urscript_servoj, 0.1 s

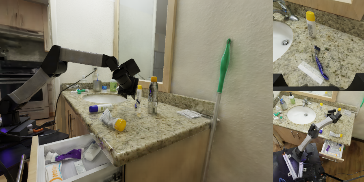R joints -11 140 132 -50 -53 -50, 570 6 71, 47 72 -50, 83 -55 -1, 46. Camera 438 -722 226, 22 96 -15, 98 -22 4
servoj([-0.1942, 2.4360, 2.3094, -0.8683, -0.9297, -0.8787])
rq_move(96)

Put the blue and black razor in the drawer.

servoj([-0.1765, 2.4494, 2.3207, -0.8454, -0.9163, -0.8616])
